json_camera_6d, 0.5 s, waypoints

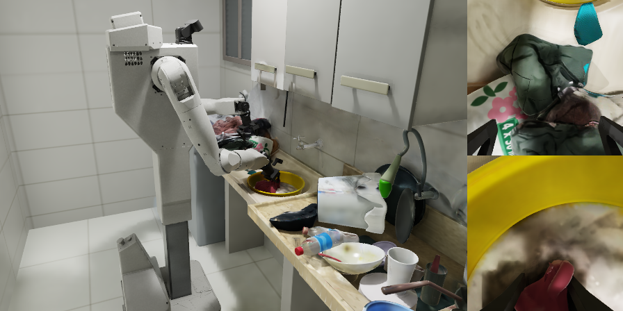R 252 152 2110, 45 64 62, 63 26 -73, 35. L 106 -113 2197, 24 87 42, -84 41 -36, 89. Base. Head 0 57. Camera 799, 0 -94 -34
{"right": {"position": [0.252, 0.152, 2.110], "rotation": [0.629, -0.721, 0.291, 0.632, 0.256, -0.731], "gripper": 0.035}, "left": {"position": [0.106, -0.113, 2.197], "rotation": [0.486, 0.265, -0.833, -0.840, 0.405, -0.361], "gripper": 0.089}, "base": [0.000, 0.000, 0.000], "head": [0.000, 1.003]}

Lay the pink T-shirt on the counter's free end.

{"right": {"position": [0.239, 0.067, 2.052], "rotation": [0.553, -0.787, 0.274, 0.682, 0.239, -0.691], "gripper": 0.000}, "left": {"position": [0.106, -0.113, 2.197], "rotation": [0.486, 0.265, -0.832, -0.840, 0.406, -0.361], "gripper": 0.089}, "base": [0.000, 0.000, 0.000], "head": [0.000, 1.003]}
